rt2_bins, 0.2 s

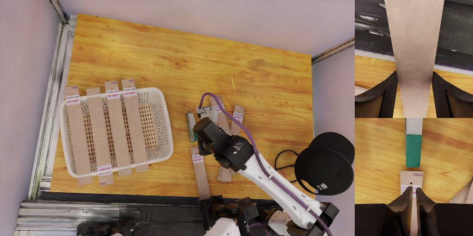R 302 -36 89, 25 5 -97, 20 -98 0, 4. L 81 -65 32, -22 -2 -98, -14 99 1, 43. Camera 302 198 827, 13 -19 -97, -2 -98 19

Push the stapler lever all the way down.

0 134 129 128 128 128 128 242 133 128 128 128 128 128 254
